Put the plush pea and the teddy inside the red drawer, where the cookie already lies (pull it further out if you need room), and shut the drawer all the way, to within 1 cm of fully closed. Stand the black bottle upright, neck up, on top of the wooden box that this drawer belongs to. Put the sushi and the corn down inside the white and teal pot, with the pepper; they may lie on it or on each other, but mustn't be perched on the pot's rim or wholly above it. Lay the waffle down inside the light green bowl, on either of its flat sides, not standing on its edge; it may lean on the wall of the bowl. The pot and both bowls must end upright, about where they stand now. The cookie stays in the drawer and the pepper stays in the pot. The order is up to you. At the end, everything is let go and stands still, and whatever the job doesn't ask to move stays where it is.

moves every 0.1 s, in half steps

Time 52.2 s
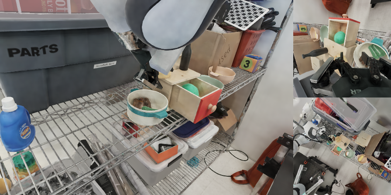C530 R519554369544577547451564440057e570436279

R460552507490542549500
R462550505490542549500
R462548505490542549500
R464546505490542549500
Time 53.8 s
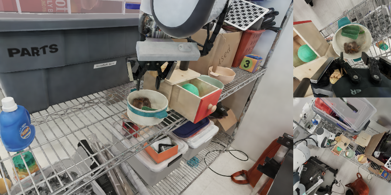C530 R507566373498598519403502477057e580437294

R495516492495512508500
R495514492494510506500
R497514492496510506500
R498514494496510506500
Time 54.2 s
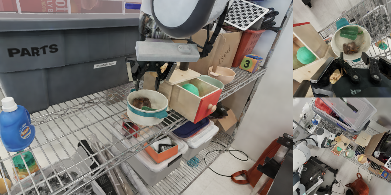C530 R507566372496598519402500479057e581437294

R500512496496508504500
R500510498498504502500
R498508500
R498506502
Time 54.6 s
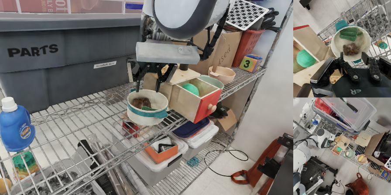C530 R507567372495598518402499481057e581437294

R496506502
R496504502
R498504502
R498504502
R498502502
R498502504
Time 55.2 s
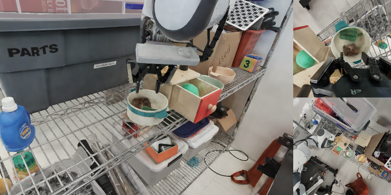C530 R507568372495598518402499482057e581437294

R498500504
R498498504
R496498504
R498498504
R498500502
hold
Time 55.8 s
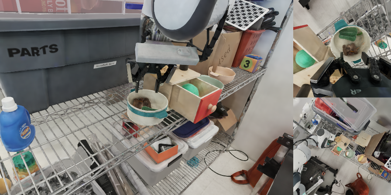C530 R507568372495598518402498481057e581437295

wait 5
R500512504500496500500
R498524506500492500500
R499538510500490500500
R497546512500488500500
R495546514500490500500
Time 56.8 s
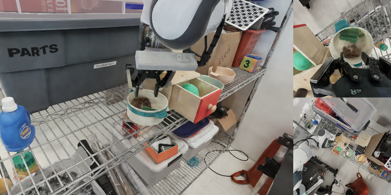C530 R507572372496598517402499479057e580440296

R495542516500492502500
R493538515
R493534515
R493532513
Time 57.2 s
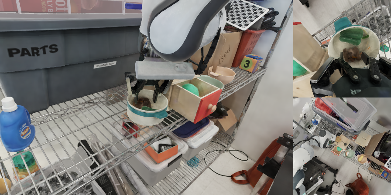C530 R507578373496598517403500477057e578445298

R493532511
R495530510
R495526508
R497522508
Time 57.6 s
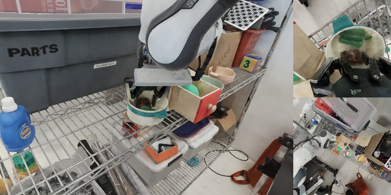C530 R506582374495598517403500477057e577448299

R496518506
R500514506
R502514504
R504514504
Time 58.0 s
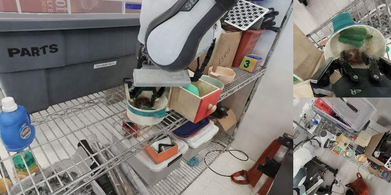C530 R505583375495598518403499477057e577449299

R504514502
R504514502
R504514502
R506514502498498500460
R506514502498498500460
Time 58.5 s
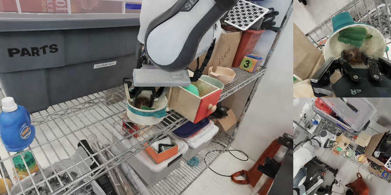C530 R505583375494598518403499476052e577449299

R508514499498498500460
R508512501498500500460
R504510500498500500460
R504510498498500500460
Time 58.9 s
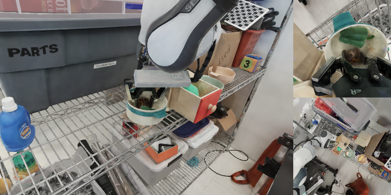C530 R505583375494598518403499476049e577450299

R504510498
R504510498
R504510498
R504510498
R506502496
R505494492
R507490485
R508486479
R510488475
R512490469
R513490467
R514490469
R512488469
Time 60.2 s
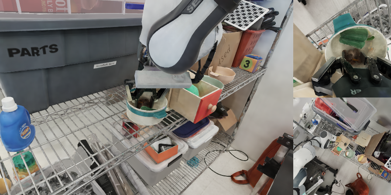C530 R506584374494598518403498476049e577449299

R512488471
R510488471
R510488473
R510488475
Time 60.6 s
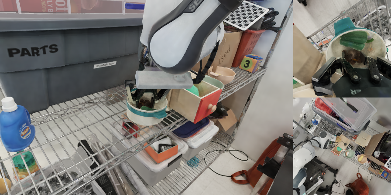C530 R506583373494598517403498476049e578448299

R507490481500500498514
R503492492500500500511
R502492500502502500511
R499494508502502500506
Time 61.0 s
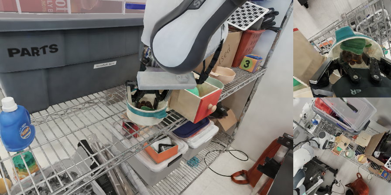C530 R507582370494599516403499475060e578446298

R499496510
R499498510
R499500510
R499500508
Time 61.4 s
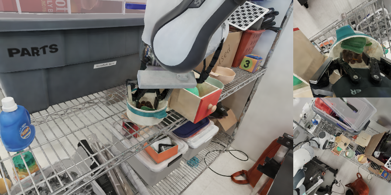C530 R508582370495599516403499476060e578445298

R496500506
R494500504
R494500504
R496502502
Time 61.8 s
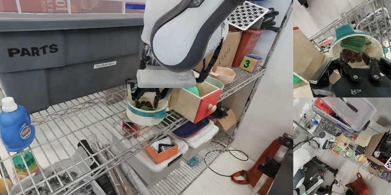C530 R507581371494598517403499476060e578445297

R498504502
R500504502
R500506502
R500506502
R500506500
R500504500
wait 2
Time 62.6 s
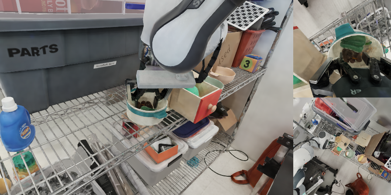C530 R507582371495598517403499476060e578446298

hold
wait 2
R500502506
R499502512
R499502512
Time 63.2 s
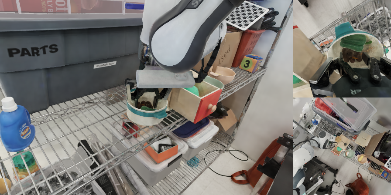C530 R507582372495598517403499476060e577446298

R499510510
R500516506
R500516504
R500512504
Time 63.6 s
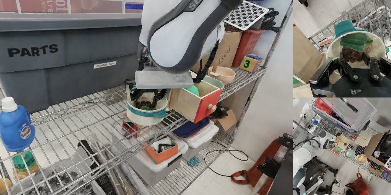C530 R506583372495598517403499476060e577448298

R502510502
R504510502
R504510500
R504510500
R504510500
R504510500
R504510500
R504510500
R504510500
R504510500498500502460
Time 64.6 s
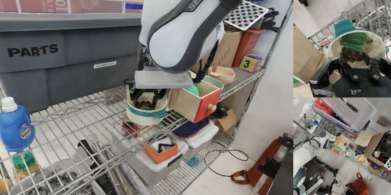C530 R506583373495598517403499476059e577448298

R504510500498500502460
R506512500498500500460
R506510500498500500460
R504506500500500502460
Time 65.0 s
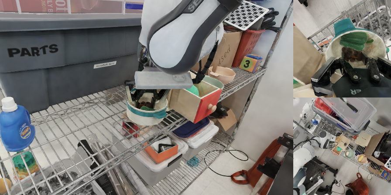C530 R506583373495598517403499476051e577448298

R504506500500500502460
R504506500
R504506500
R504506500
R504506500
R504506500
R504506498
R504506500
R504506500
R504506498
R504506498
R504506498
R504506498
R506494496
R508482493
R509462491
R511442489
R513416483498498500490
R514394477
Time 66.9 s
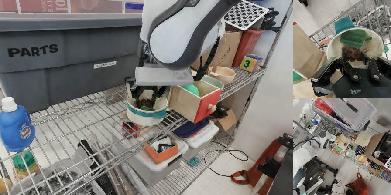C530 R506580373495598518403499477051e578445298

R519364466498494498490
R525344456496492498490
R553342462496484498490
R580348472494478496490
